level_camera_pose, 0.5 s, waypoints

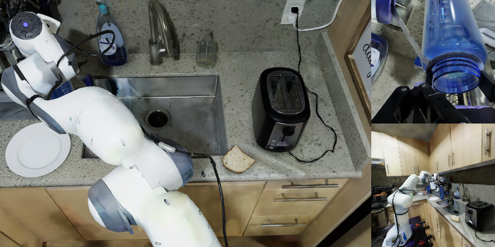R -439 824 791, -24 85 48, -88 1 -47, 60. Camera 1096, 0 83 56, 100 0 0
R390706448476585548412501453060

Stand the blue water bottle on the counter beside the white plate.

R390706448475584548412501453026
